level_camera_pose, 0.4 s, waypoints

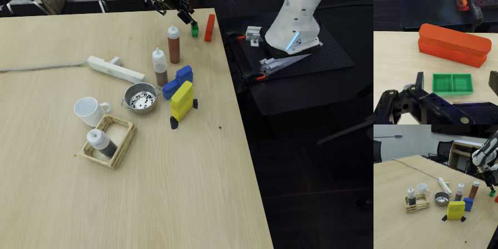R 39 545 821, 71 70 8, 12 0 -99, 87. Camera 621, 1 89 45, 100 -1 0
R510636455571570508512500401087

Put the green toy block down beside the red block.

R509646455570571508512500401087
